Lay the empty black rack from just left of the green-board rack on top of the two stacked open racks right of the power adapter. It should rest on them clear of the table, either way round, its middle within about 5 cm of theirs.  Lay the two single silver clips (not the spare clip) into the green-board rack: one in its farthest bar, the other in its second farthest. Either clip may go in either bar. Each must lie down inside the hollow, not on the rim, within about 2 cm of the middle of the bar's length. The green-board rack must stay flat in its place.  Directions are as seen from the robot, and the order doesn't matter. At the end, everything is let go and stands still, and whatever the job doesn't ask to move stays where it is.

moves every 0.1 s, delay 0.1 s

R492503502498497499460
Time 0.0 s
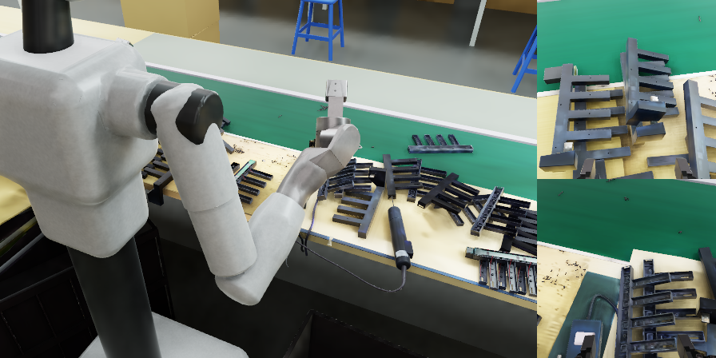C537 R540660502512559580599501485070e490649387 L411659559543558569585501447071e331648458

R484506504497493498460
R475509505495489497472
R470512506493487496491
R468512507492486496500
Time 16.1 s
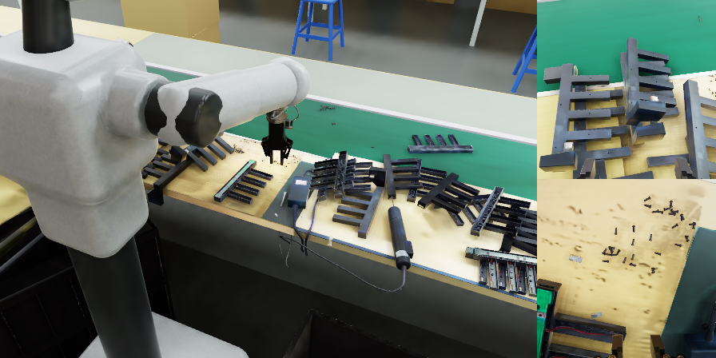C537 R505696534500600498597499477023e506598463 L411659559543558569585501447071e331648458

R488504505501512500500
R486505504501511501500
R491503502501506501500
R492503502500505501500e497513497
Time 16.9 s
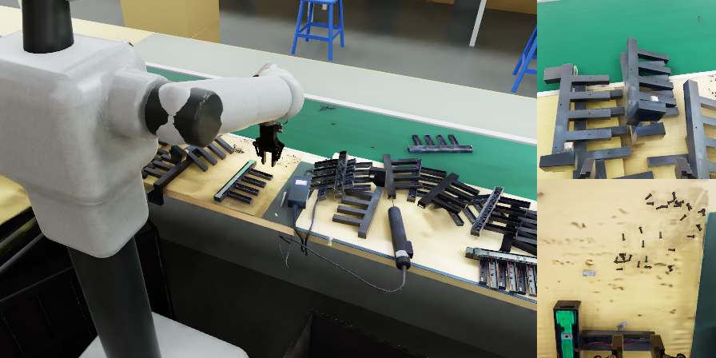C537 R500698536501600500590499456023e503605462 L411659559543558569585501447071e331648458

R493502502500504500500e494513498
R496501500e497512497
R492502499500501503500
R498501499
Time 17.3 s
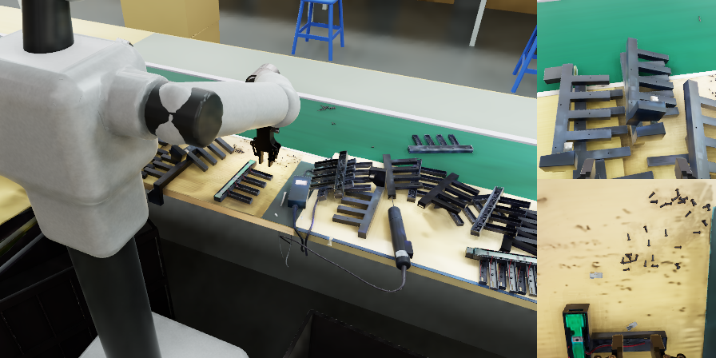C537 R498699537501600500588499452023e502608462 L411659559543558569585501447071e331648458

hold
hold
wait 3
R499506501500498500500
R498512502500496500500
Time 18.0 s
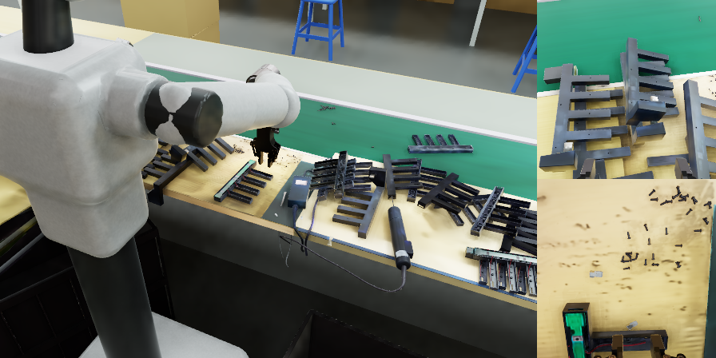C537 R498699537500600500588500452023e501608462 L411659559543558569585501447071e331648458

R499513500
R500511499
R501510499
R500509499
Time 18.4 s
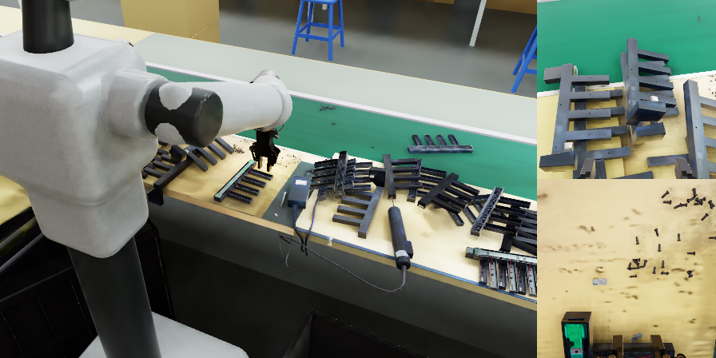C537 R497704537500600500589500454023e498609463 L411659559543558569585501447071e331648458

R500505499
R500504499
R500504498
R500505498
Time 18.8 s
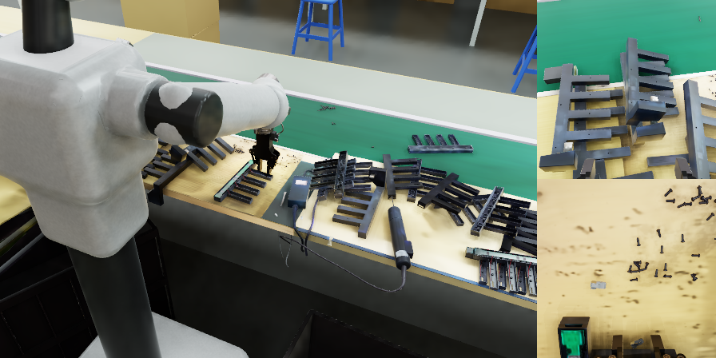C537 R497706537500600500589500454023e496610464 L411659559543558569585501447071e331648458

R500505499
R501504499500500500492
R500504499500500500492
R500504499500500500487
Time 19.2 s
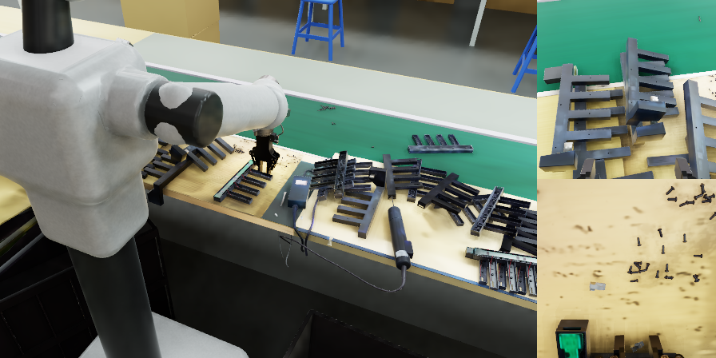C537 R497707537500600500589500454018e496610464 L411659559543558569585501447071e331648458

R499503499500500500489
R499502499500500500492
R499502499500500500495
R499502499499500500495
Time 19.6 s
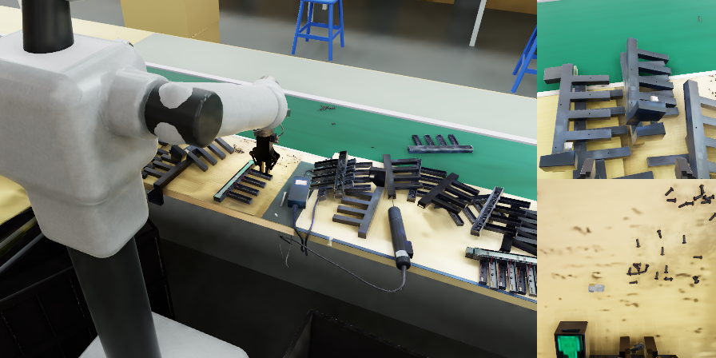C537 R497707537500600500589500454011e496610464 L411659559543558569585501447071e331648458

R499502498
R500502499e500505498
R500502499
R499502498
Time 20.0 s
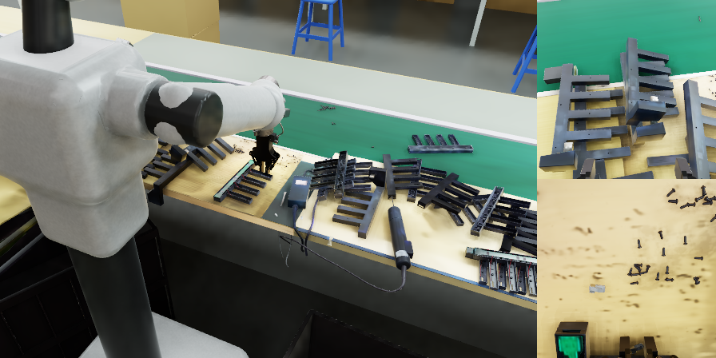C537 R497707537500600500589500455011e495611464 L411659559543558569585501447071e331648458

R499502498
R499502498
R500502498
R500502498
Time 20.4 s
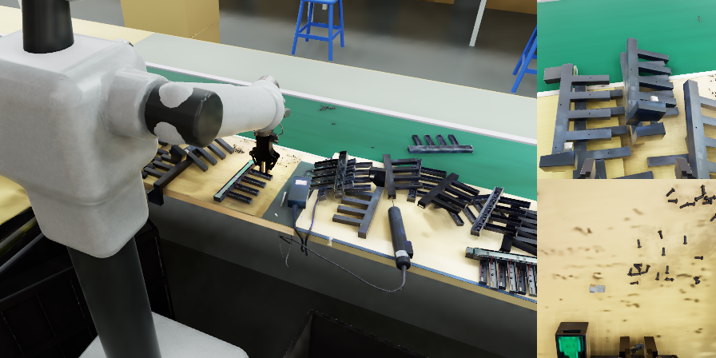C537 R497707537500600500589500454011e494611464 L411659559543558569585501447071e331648458

R500502498
R500502498
R500502498
R500502498
R500502498
R500499500
R501495502
R502490503
R502485504
R502482504
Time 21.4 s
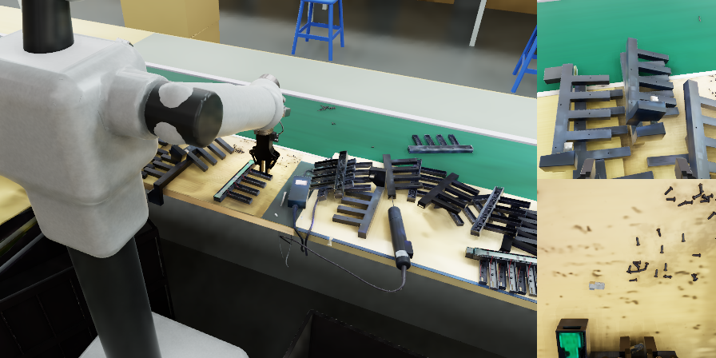C537 R497705537500600499589499454011e495610464 L411659559543558569585501447071e331648458

R502481503
R502485501501505500490
R501490499502509500490
R501496495501513500490
